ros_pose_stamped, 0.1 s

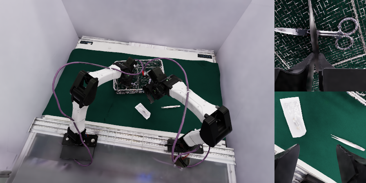R 242 -118 138, 31 23 -92, 60 -80 0, 62. L 381 60 30, 33 -10 -94, -33 -95 -2, 9. Camera -159 -41 932, 48 3 -88, 6 -100 0
right_pose: {position: {x: 0.2423, y: -0.1184, z: 0.1385}, orientation: {x: -0.929, y: -0.311, z: -0.188, w: 0.063}}
right_gripper: {position: 0.0624}
left_pose: {position: {x: 0.3811, y: 0.0597, z: 0.0304}, orientation: {x: 0.971, y: -0.164, z: 0.175, w: 0.021}}
left_gripper: {position: 0.0085}

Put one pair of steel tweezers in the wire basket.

right_pose: {position: {x: 0.2420, y: -0.1186, z: 0.1384}, orientation: {x: -0.929, y: -0.312, z: -0.188, w: 0.062}}
right_gripper: {position: 0.0622}
left_pose: {position: {x: 0.3894, y: 0.0562, z: 0.0928}, orientation: {x: 0.967, y: -0.163, z: 0.195, w: 0.028}}
left_gripper: {position: 0.0000}
